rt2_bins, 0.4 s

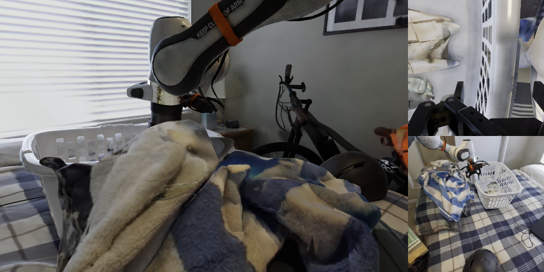R 752 -141 241, 13 -10 -99, -80 58 -17, 83. Camera 454 444 484, 30 -92 -25, -95 -31 1

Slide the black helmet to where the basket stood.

0 128 128 128 127 129 128 0
